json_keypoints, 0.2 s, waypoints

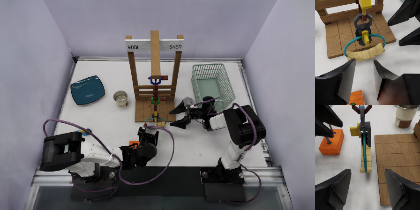R 267 -70 97, -1 100 -8, 100 1 -2, 58. L 193 32 122, 95 -25 -18, -26 -97 0, 31. Camera -165 14 956, 51 -1 -86, 0 -100 1
{"right": {"points": [268.6, -189.5, 106.1, 228.2, -70.3, 97.8, 306.1, -69.5, 95.9]}, "left": {"points": [78.4, 61.8, 143.6, 186.0, 7.2, 121.8, 199.0, 56.1, 122.0]}}

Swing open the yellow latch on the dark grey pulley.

{"right": {"points": [268.0, -189.6, 107.7, 228.8, -70.0, 98.4, 306.9, -70.0, 96.8]}, "left": {"points": [84.4, 55.2, 146.3, 192.2, 1.1, 124.0, 204.9, 50.2, 123.9]}}
